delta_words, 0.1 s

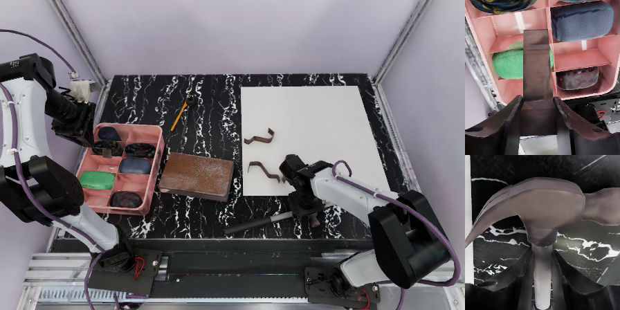R 186 832 281, 22 97 6, 24 0 -97, 17. L -412 627 419, 12 97 20, 98 -8 -19, 30. Camera 852, -1 86 51, 100 1 0

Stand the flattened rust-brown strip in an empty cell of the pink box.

R right 0 close 17 L left 24 down 1 near 1 tipnear 4 ccw 5 tipleft 5 close 30
